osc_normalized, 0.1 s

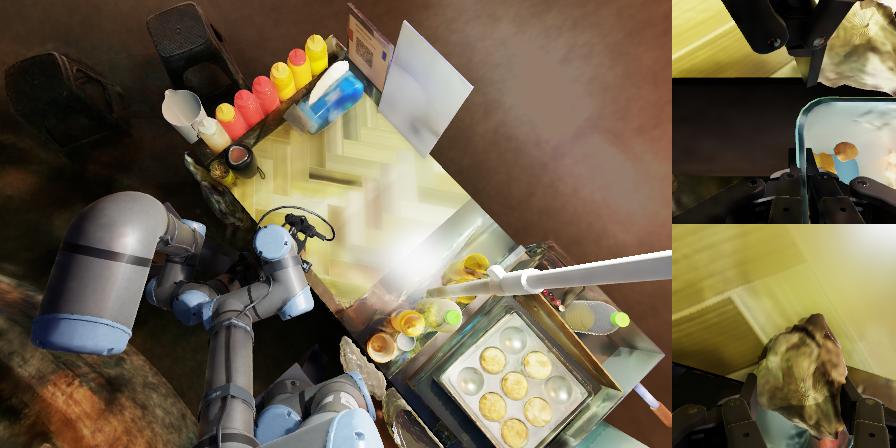R 253 4 13, 0 -1 -100, 31 -95 1, 54. L 190 34 -30, 58 0 -82, 0 -100 0, 4. Camera 289 -171 1074, 11 15 -98, 76 -65 -2

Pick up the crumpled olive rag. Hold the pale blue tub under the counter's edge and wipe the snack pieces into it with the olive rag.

[0.000, 0.000, 0.000, 0.000, 0.000, 0.000, 0.66, 0.000, 0.000, 0.000, 0.000, 0.000, 0.000, 1.00]
